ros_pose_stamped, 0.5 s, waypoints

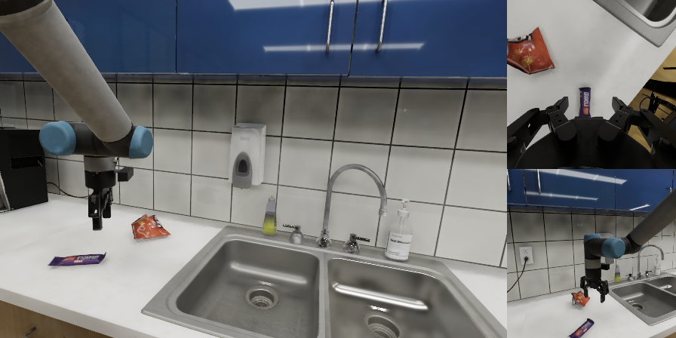R 459 247 137, 0 0 -100, -85 -53 0, 85. Camera -92 -344 435, 95 25 -16, 26 -96 6
pose: {position: {x: 0.4590, y: 0.2467, z: 0.1366}, orientation: {x: -0.873, y: 0.487, z: 0.000, w: 0.000}}
gripper: {position: 0.0850}

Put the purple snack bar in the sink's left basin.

pose: {position: {x: 0.4390, y: 0.3177, z: 0.0770}, orientation: {x: -0.861, y: 0.509, z: 0.005, w: 0.000}}
